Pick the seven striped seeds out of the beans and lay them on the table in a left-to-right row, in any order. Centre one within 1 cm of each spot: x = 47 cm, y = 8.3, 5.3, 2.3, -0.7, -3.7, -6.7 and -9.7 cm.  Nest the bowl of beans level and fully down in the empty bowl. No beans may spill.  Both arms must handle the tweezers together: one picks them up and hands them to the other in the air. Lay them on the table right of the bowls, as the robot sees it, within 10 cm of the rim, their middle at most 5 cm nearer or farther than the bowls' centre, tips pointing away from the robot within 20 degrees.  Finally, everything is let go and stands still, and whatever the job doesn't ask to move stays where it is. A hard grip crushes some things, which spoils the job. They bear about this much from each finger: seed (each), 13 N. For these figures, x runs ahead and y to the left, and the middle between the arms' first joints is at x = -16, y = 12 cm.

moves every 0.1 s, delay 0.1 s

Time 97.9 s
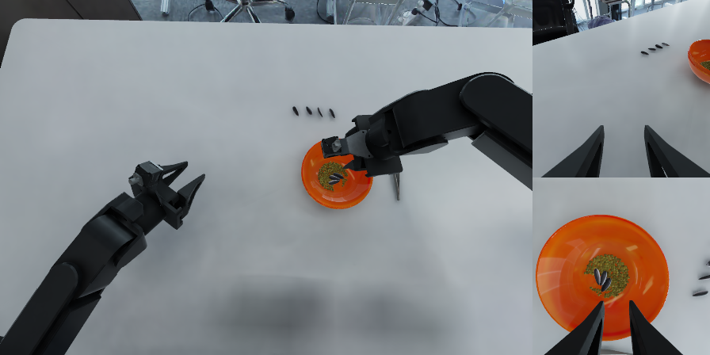C578 R540619282474596495475498597024e602544240 L467614279552547572581500442039e395590183

R496512486501490500500
R493519490
R494524492e496522496
R491521495e493520498
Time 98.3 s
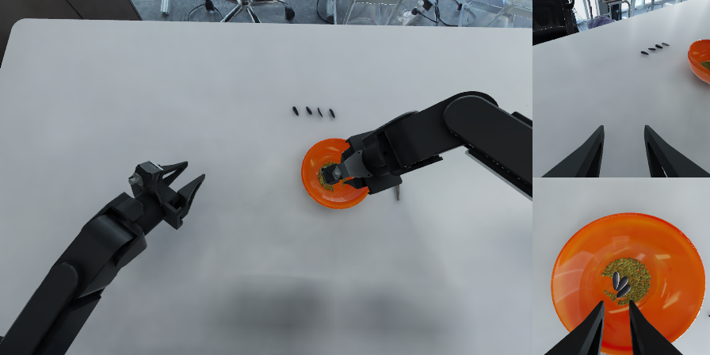C578 R540625278476597494466497594024e602546239 L467614279552547572581500442039e395590183

R489512499
R495507503
R498503505
R498501503
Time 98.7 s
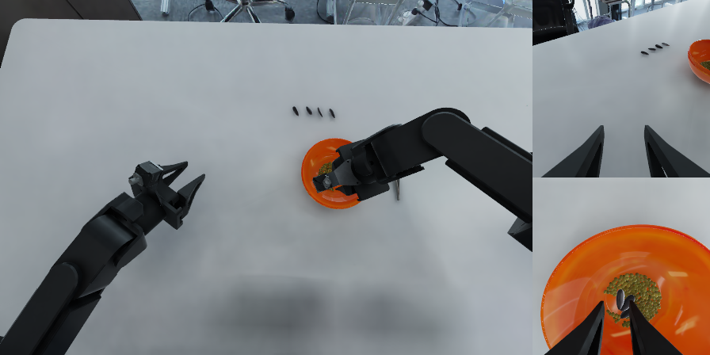C578 R538630276475597493465498594024e600551238 L467614279552547572581500442039e395590183

R498500502
R498500502
R498500502
R498500502
R499500502
hold
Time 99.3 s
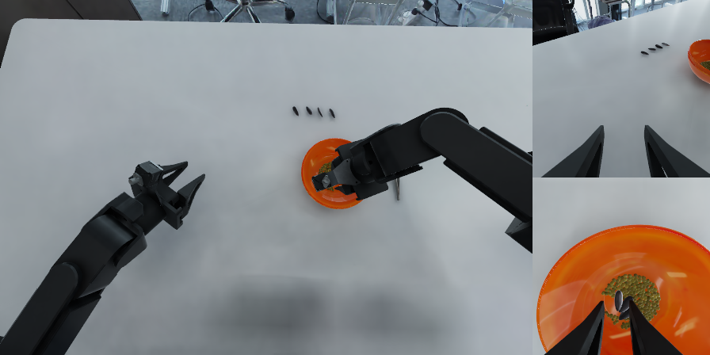C578 R537630277475597494465497594024e600551238 L467614279552547572581500442039e395590183

hold
hold
hold
R497502499500500500489
R495504498500500500489
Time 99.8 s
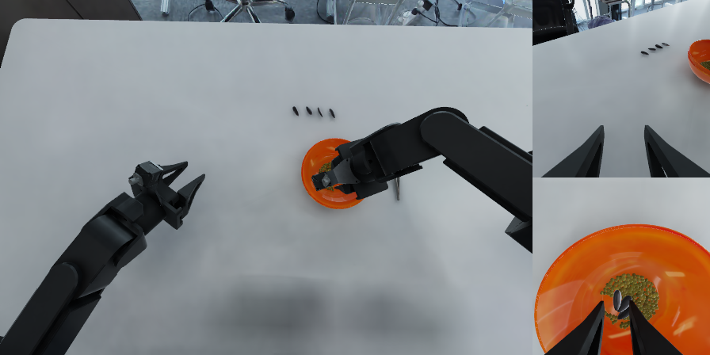C578 R537630277475597494466497594019e600552239 L467614279552547572581500442039e395590183

R494505496499500500494
R497504497
R499505499
R499506499
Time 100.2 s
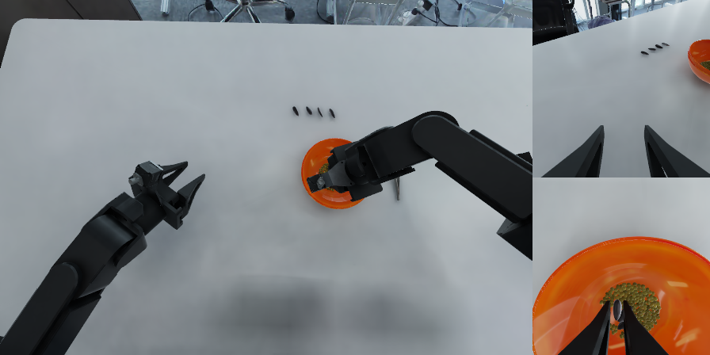C578 R535632276475596494466497594012e599553239 L467614279552547572581500442039e395590183

R499507498
R499505498
R501502499
hold
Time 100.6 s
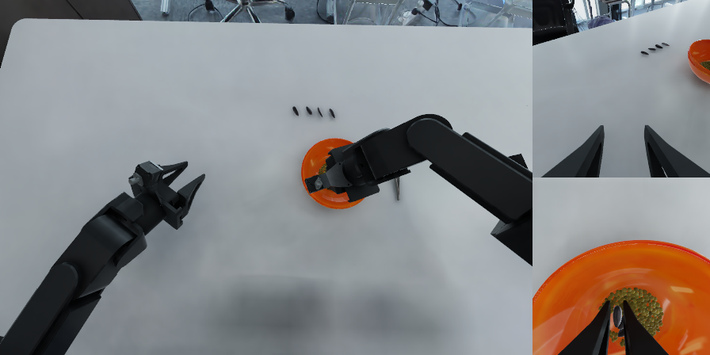C578 R535634276475596493466498594012e598554239 L467614279552547572581500442039e395590183

hold
R502501500
R503501500
R505501501
R505501501
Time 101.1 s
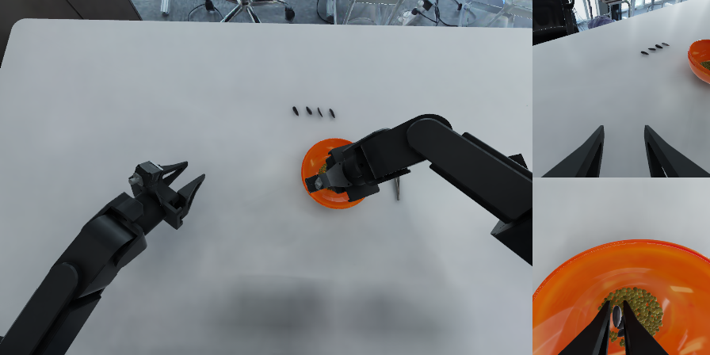C578 R535634276474596494466497594012e598554239 L467614279552547572581500442039e395590183

R505501501
R504501501
R504501501500500500496
R504500500
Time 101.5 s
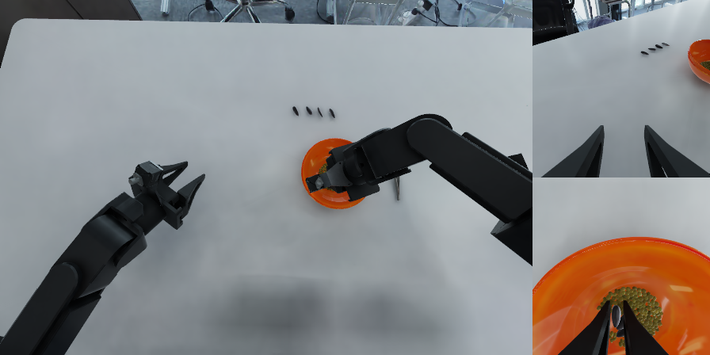C578 R535634277474596493466497594010e598554239 L467614279552547572581500442039e395590183

R504500500
R503500500
hold
hold
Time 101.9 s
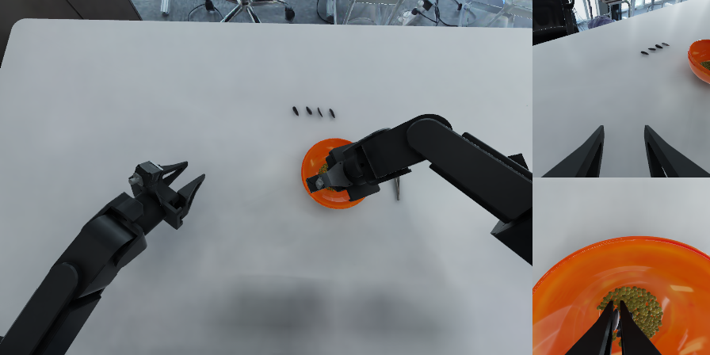C578 R535634276474596493465497594006e598554239 L467614279552547572581500442039e395590183

R502496501
R502493502
R504487503
R506484502
R510474505
R511464506
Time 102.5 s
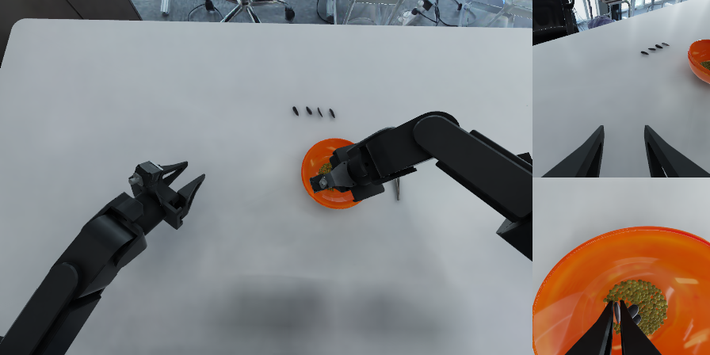C578 R538631276475596491467500594006e600552238 L467614279552547572581500442039e395590183

R505473506
R501487503
R498497499
R498497498
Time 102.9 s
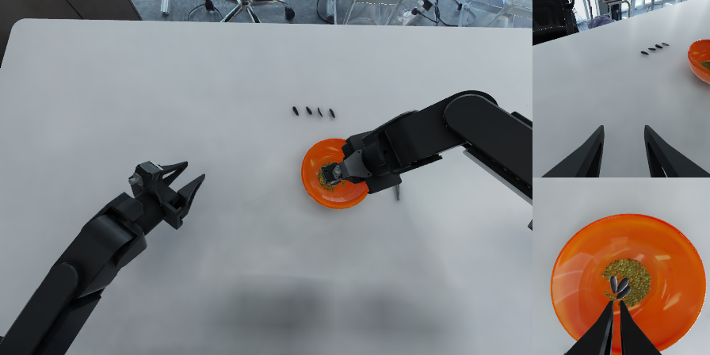C578 R540624278475597493467498594006e602547238 L467614279552547572581500442039e395590183

R498497498
R498497498
R499498499
hold
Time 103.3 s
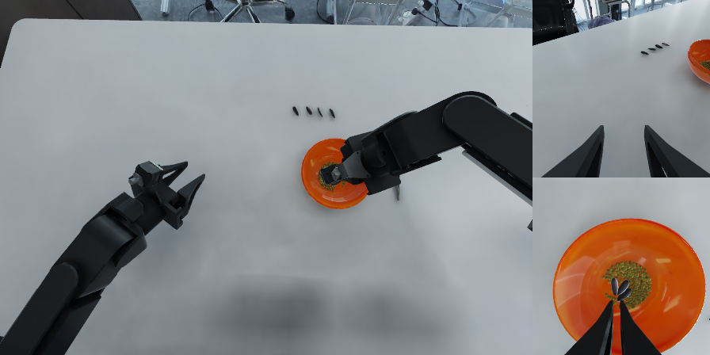C578 R539623278475596493466498594006e602547238 L467614279552547572581500442039e395590183

hold
hold
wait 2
R499505499500498500517
R498510498500496500517
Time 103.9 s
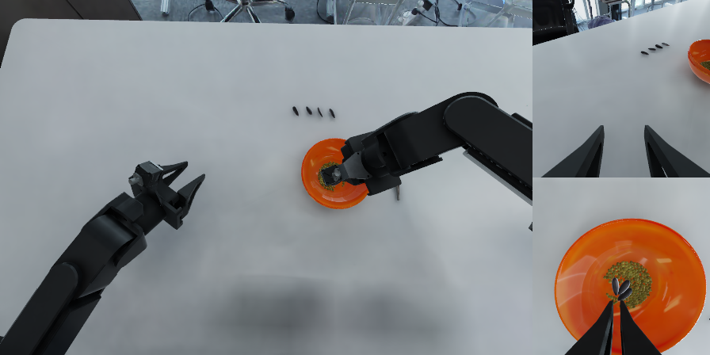C578 R540624278474596493465497594013e602548238 L467614279552547572581500442039e395590183

R496513497500496500510
R494515495499496500500
R491515495499497500493
R490513498499499501493
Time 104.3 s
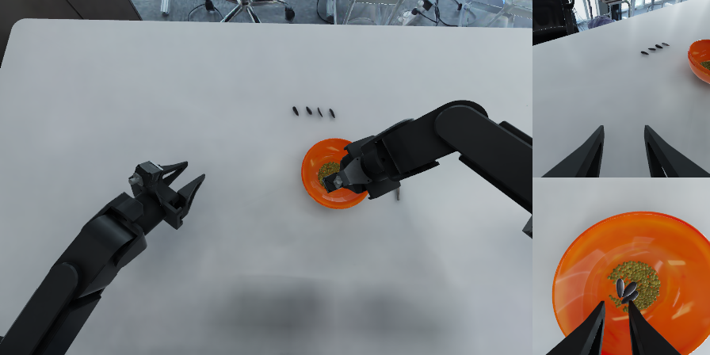C578 R540628276476597492460497591020e602549238 L467614279552547572581500442039e395590183

R492512499499500501496
R494511500
R493508501
R493507501
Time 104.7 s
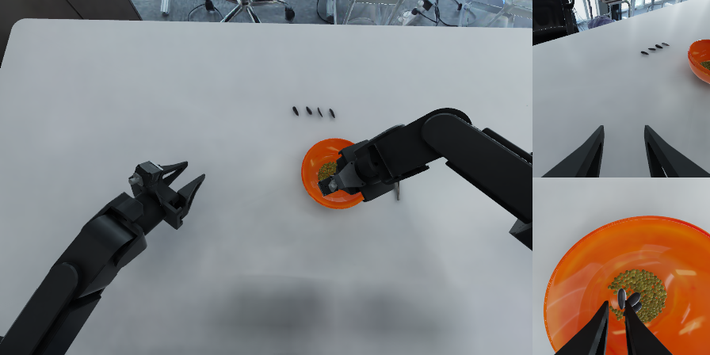C578 R539631276475596492459497591015e601551238 L467614279552547572581500442039e395590183

R493509500
R493511499
R493509499
R494505500
